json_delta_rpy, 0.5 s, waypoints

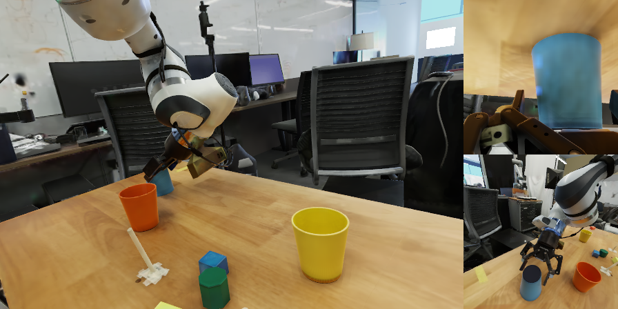R 598 270 53, -25 71 -66, -94 -34 -1, 88. Camera 299 -441 291, 60 75 -27, 75 -65 -12

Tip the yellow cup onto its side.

{"arm": {"position": {"x": 10.7, "y": -92.9, "z": 47.4}, "rotation": {"roll": -12.6, "pitch": -3.7, "yaw": -5.0}}}
